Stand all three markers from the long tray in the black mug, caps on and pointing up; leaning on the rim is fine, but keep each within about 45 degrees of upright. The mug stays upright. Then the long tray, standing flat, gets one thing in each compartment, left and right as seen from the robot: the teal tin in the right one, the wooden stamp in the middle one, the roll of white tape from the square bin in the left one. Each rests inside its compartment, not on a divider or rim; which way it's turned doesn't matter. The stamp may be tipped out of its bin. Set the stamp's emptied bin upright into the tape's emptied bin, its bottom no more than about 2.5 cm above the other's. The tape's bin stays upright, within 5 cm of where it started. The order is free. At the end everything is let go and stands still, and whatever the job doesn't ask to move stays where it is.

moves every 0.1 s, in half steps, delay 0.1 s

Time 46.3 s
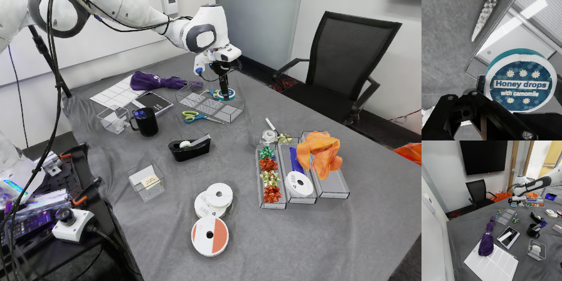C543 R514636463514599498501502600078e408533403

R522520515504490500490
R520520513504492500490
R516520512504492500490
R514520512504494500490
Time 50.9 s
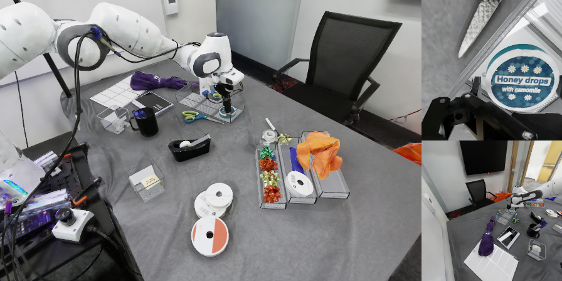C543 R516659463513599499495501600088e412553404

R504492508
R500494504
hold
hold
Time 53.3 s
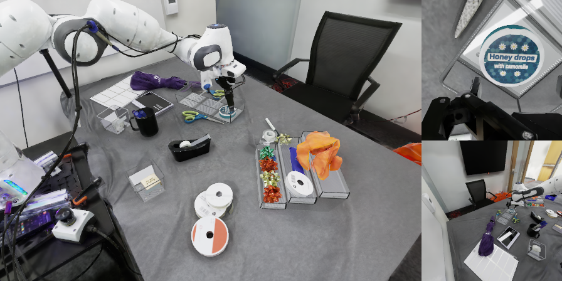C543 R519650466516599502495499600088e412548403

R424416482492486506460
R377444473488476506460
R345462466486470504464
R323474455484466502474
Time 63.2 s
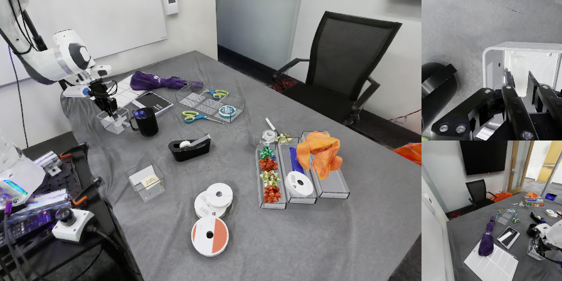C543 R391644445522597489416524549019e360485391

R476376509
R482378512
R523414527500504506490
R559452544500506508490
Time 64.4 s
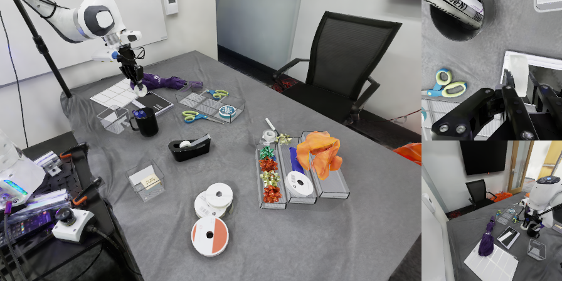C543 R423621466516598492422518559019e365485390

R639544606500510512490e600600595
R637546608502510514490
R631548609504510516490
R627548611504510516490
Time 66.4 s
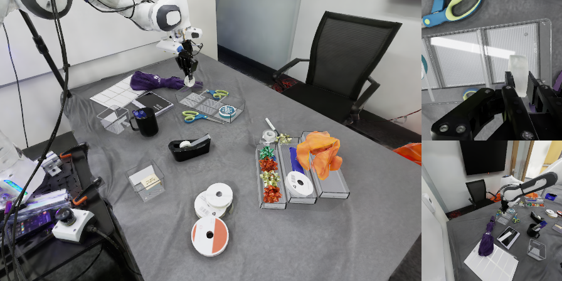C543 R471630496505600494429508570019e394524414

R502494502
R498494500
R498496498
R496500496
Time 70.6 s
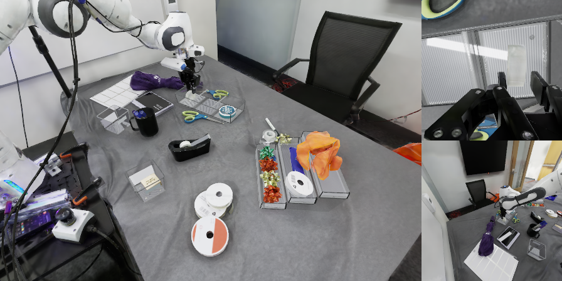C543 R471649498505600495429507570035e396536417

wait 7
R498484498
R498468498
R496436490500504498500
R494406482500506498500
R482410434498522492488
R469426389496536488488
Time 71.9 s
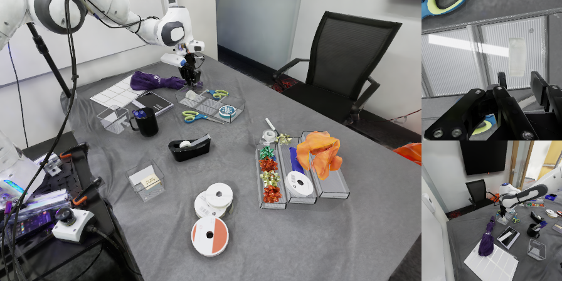C543 R473642498507600495431508572034e395532416

R456448351494548482491
R446464331497552478500
R439470322499556476500
R433470320501556476500
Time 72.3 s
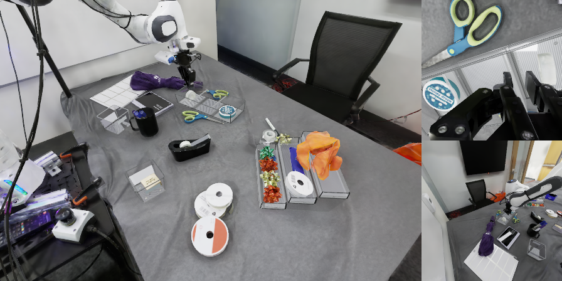C543 R472635480515598489451517586023e389515412

R431468322501556478500
R429466326503556478500
R430466330503556476500
R432468334505556476500
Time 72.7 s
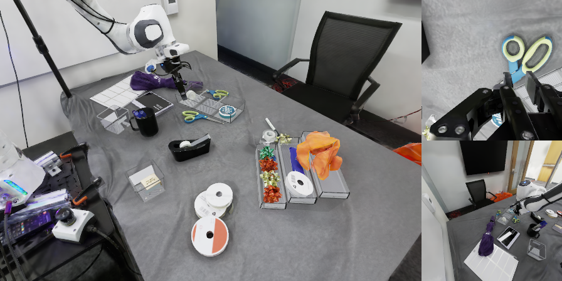C543 R468632455524595479482525595023e379501406

R432472340505556476500
R434474344507556476500
R436474348507556476500
R438476350509556478500
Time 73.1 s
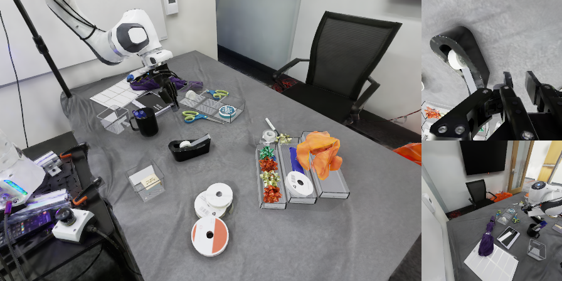C543 R463629429531590468516528595023e371492399

R438476352509554478500
R438478354509554478500
R438478356509554478500
R436478356507556480500
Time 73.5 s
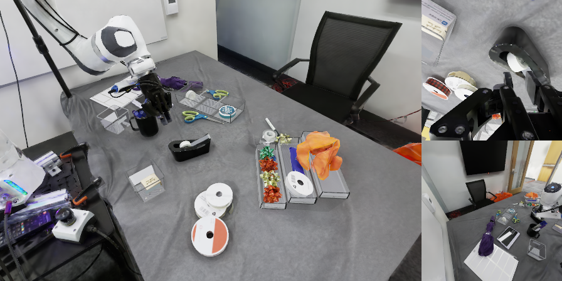C543 R458626405533585459547524585023e367486390

R438482360507554480500
R441484368506552482500
R455508397506540486500
R468530425508526492500
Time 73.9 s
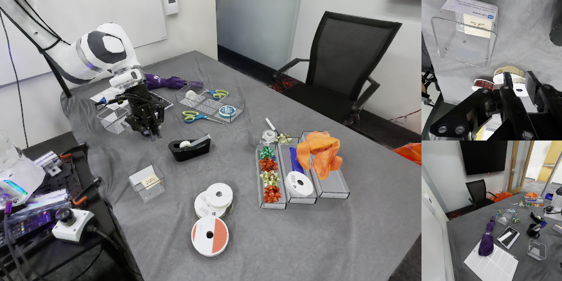C543 R453623382531580449571516568023e366481380

R481538457506514498500
R493542478506506500500
R498532490
R500524498
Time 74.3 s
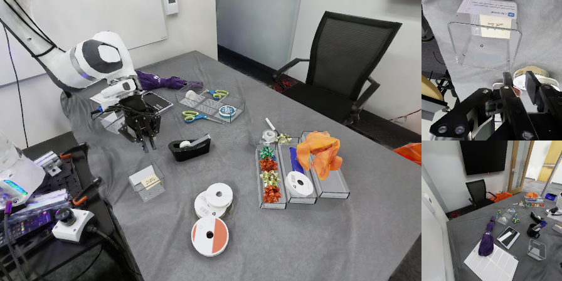C543 R450627374528581448578513562023e367481378

R498518502
R498514506
R498512508
R498510508
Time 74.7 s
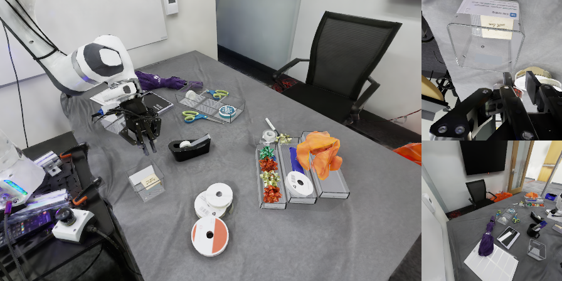C543 R450628373528580447578513561023e367482381

R498510506
R496508504
R496506502
R496504502
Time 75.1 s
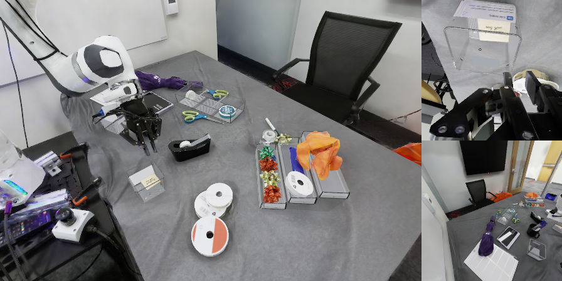C543 R450629374528581449578512562023e368482381

hold
hold
hold
hold
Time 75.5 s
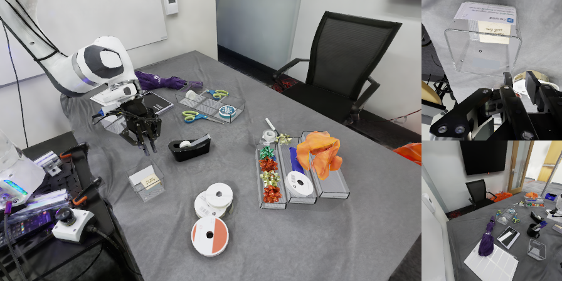C543 R450630374528581449578512562023e368483381

hold
hold
R506520492500502500500
R512536484500506500500
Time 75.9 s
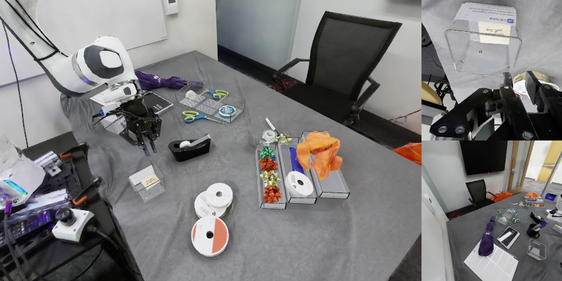C543 R450630374528582449578512562023e368483382

R517546480498508500500
R521546479496506500500
R524538483494502498500
R524530487494500498500
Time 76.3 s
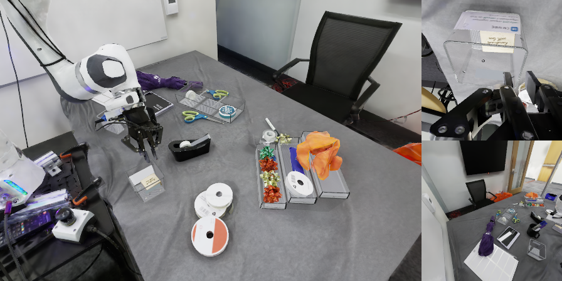C543 R450636371524583449580512559023e371486388

R522524491
R520520495
R520516495
R518512496
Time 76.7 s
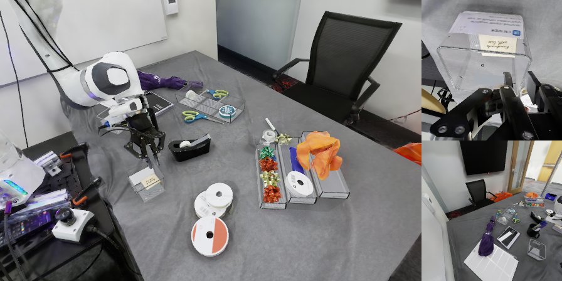C543 R451640369524582448580514558023e374490394

R518510496
R518512498
R516508500
R516504500
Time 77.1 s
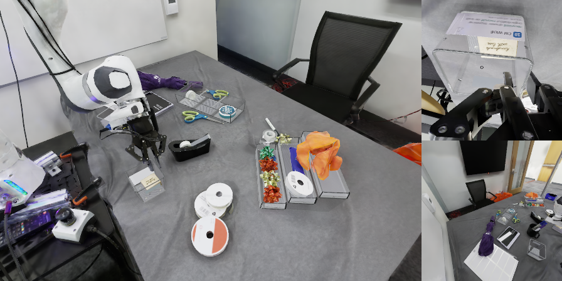C543 R452642368524582448580514558023e375492396

R514500502
R514498504
R512498504
R512498504
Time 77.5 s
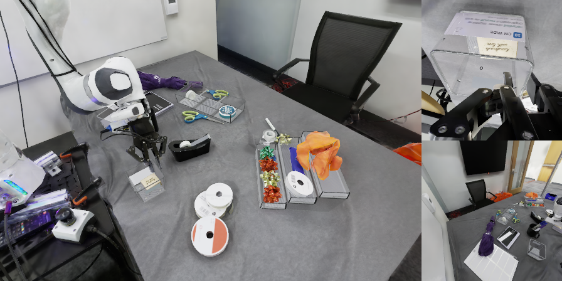C543 R452643368524582447580514559023e376493397

R510498504
R506498502
hold
hold
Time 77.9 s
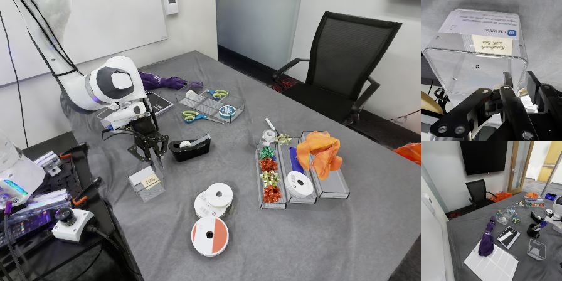C543 R453643369525581448580513559023e376493397

hold
hold
R500500500500500498476
R500500500500500498476
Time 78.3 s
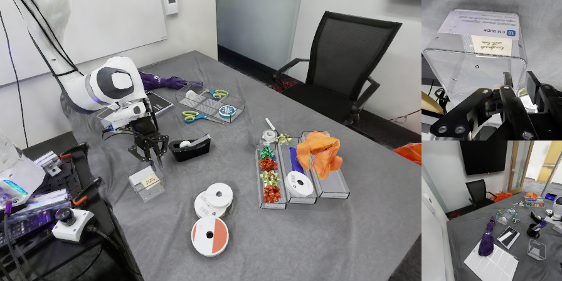C543 R453643369525581447580513558022e376493397

R500500500500500500479
R500500500500498500488
hold
hold
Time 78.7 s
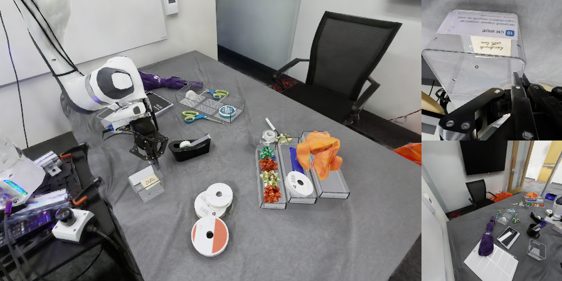C543 R453643368525581447581513558002e376493398

hold
hold
hold
hold
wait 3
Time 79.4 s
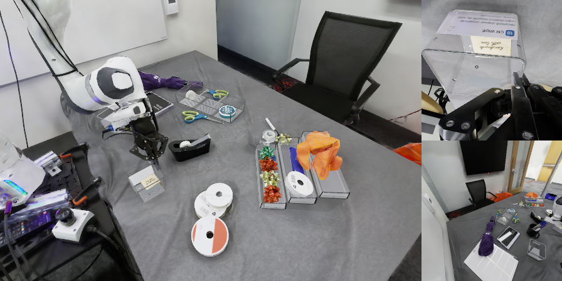C543 R453643369525581447580513559002e376493397

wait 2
R506492500
R512486500
R530464501
R546444503
R566418506
R574400504
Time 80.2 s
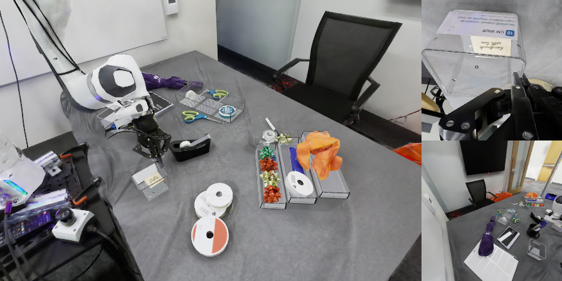C543 R458640369528581448580511559002e376493396

R576390512502504506497
R574388518506506508497
R561398548518510512497
R546412577528512515497
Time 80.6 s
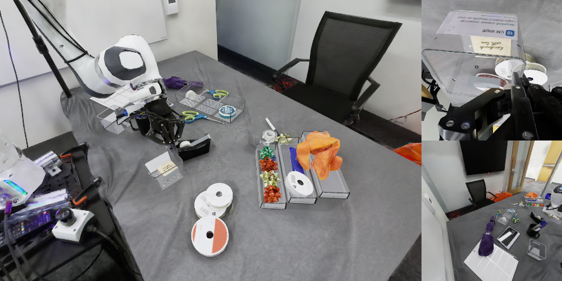C543 R471627371529581448580509559002e375489390

R533426613538516519497
R524434635545518521497
R522438647549518523497
R522440651551518523497
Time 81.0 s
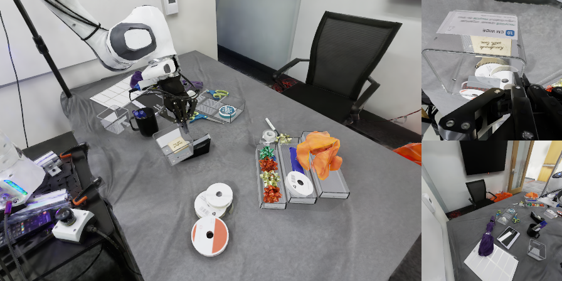C543 R479617387521590463585502553002e375487385

R522444653551518523497
R522450655551516523497
R522460655553516523497
R526474657553516523497
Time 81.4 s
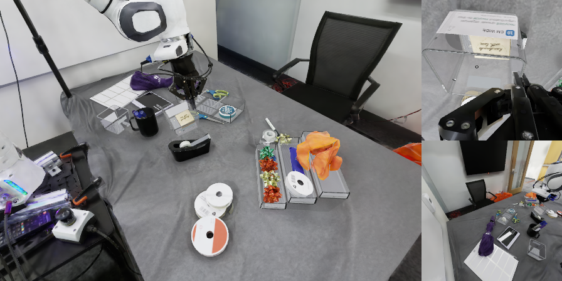C543 R484609409513598486590495543002e378487385

R528488659553514525497
R530498663551514523497
R532510667553514523497
R532516671553514521497
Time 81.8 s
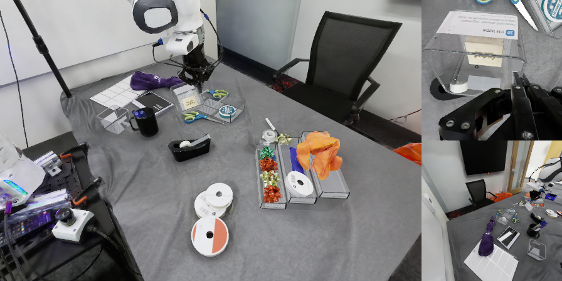C543 R489607430505599511595491531002e383492387

R534524671555512521497
R534530671557512522497
R535536673557512522497
R537538675560512520497
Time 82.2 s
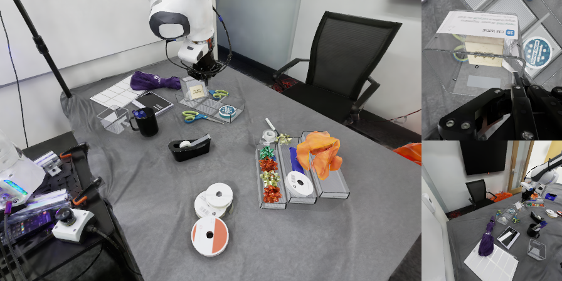C543 R494613452501594534598492519002e392500392

R537540675560512518497
R541538675560512516497
R542530661556512513497
R544524651554512511497
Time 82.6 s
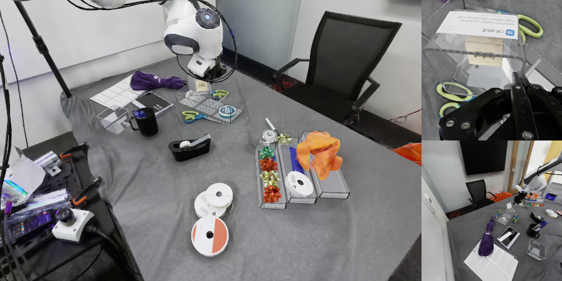C543 R498622472497583556600497509002e402513396

R541512629548510507497
R537502615542510505497
R530490591534506503497
R524480575530504503497
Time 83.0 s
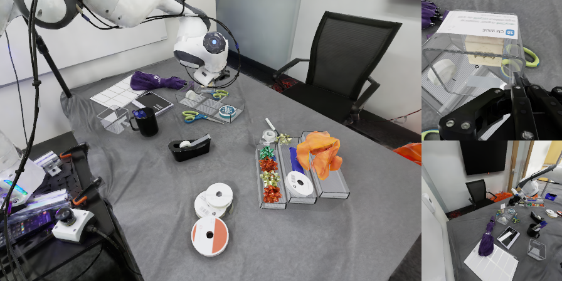C543 R502630487498573569600501502002e409525398

R518470559524502501497
R515464546520500501497
R509462538518500498497
R505462536516498500497
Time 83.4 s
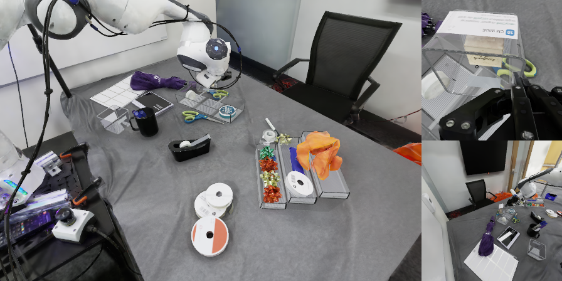C543 R504631491498570572600501501002e410530399

R503464534516498500497
R501466534516498500497
R499472528514498500497
R498482516510498502497
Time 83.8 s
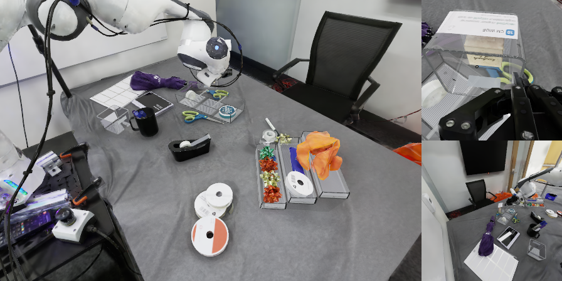C543 R505628493499567574600501500002e411531398

R496492508506498502497
R496498502
hold
hold
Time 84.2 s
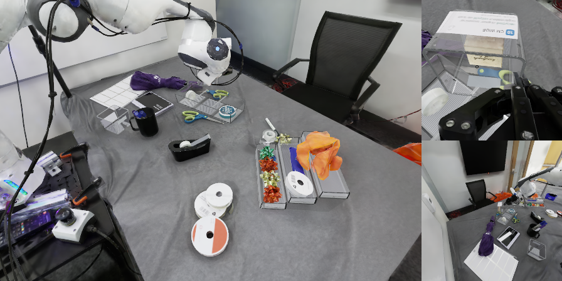C543 R505627495499564577600501501002e411531398

hold
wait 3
R498508494508500498497
R498518490518500498497
R498526482524500499497
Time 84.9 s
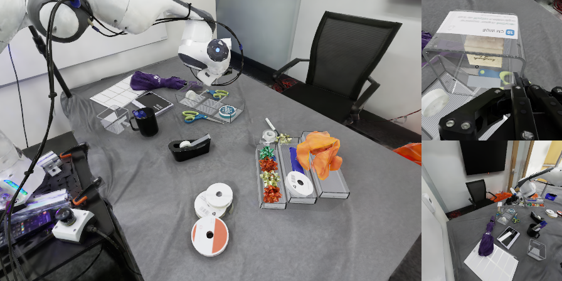C543 R504627496498562578600501501002e412532397

R497534474528500499497
R495532474528500497497
R491528478528500497497
R488518486520498499497
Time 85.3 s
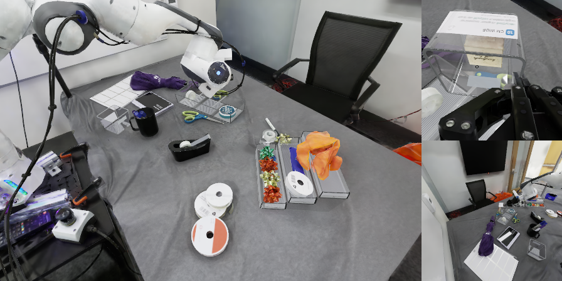C543 R506631493500550587600499501002e415535393

R486514488520498499497
R486510490520498499497
R486508492516500498497
R486510488518500498497
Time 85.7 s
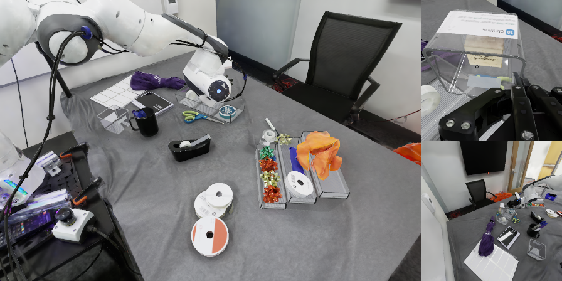C543 R506632491500539592600497501002e418539389

R484508488522500499497
R482508486526498499497
R482512484526498499497
R484512486518500500497
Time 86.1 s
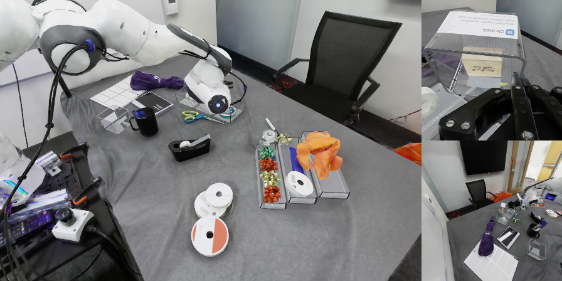C543 R505632490501528596600495501002e421542385

R486510492510500502497
R486506500
R486504506
R486506506
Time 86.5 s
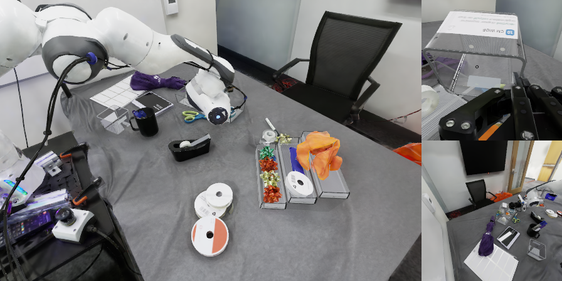C543 R505633488501521598600495500002e422544382

R486506504
R488508502
R490510500
R490508500
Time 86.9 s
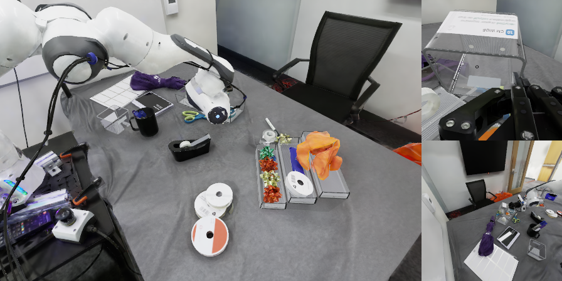C543 R505633488501520598600495500002e422544382

R492506498
R496504498
hold
hold
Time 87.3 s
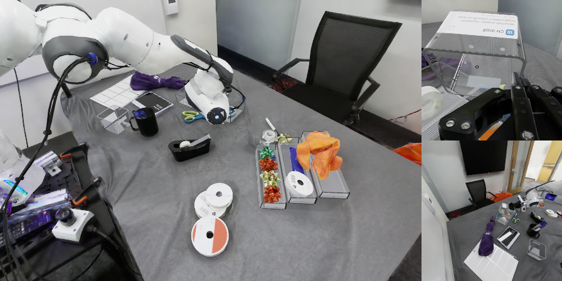C543 R503634489500521598600496500002e422544382

hold
R502482500490500500497
R502464504482500502497
R482440502466496497497
R458424499452492495497
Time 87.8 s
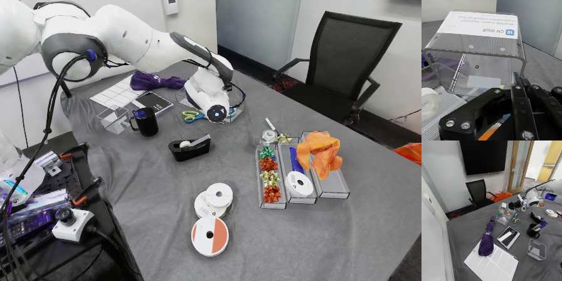C543 R504632489501523597600495500002e421541383

R414428484440484486497
R379440467434478480497
R353454448431474476497
R342464436431472474497
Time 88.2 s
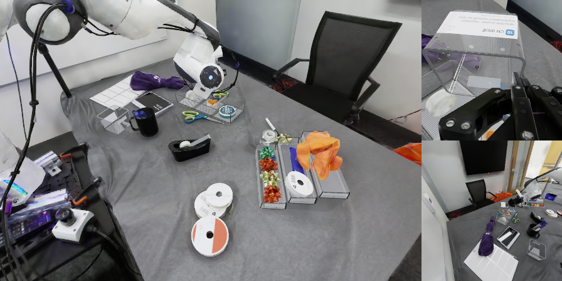C543 R495622490497547588599487510002e412523388

R340468430431472472497
R340468430433472472497
R342468430433472470497
R344468432435472470497
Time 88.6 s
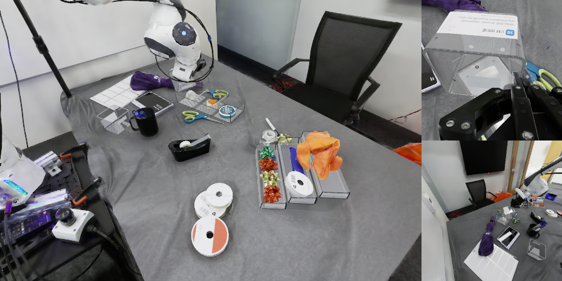C543 R474619484494575566593479531002e396503391

R348470436435472468497
R350470438437472468497
R354474440439474466497
R355476442441474466497
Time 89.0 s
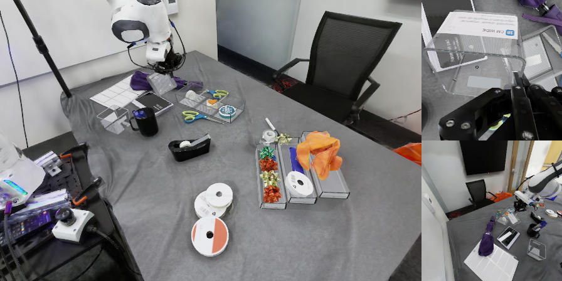C543 R452616477499593537582480553002e378490391

R359478444441474466497
R363480446443472464497
R363482446441472466497
R369482447441472466497
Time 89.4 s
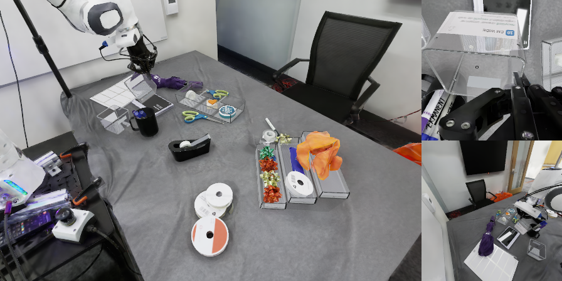C543 R429614470513599507569486571002e364484387

R375480449441472466497
R381480453441472464497
R387482457443472464497
R391486463443472464497
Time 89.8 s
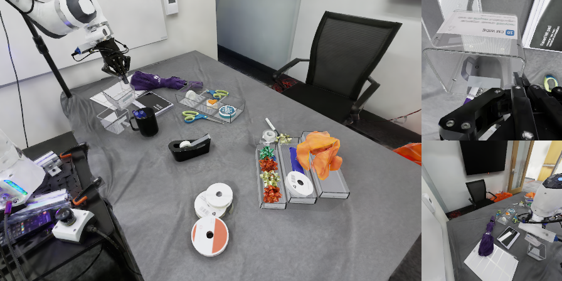C543 R407614462528594479556502583002e356481385

R431504478461480473497
R468524493477486479497
R504524504488492486497
R522518507492496490498
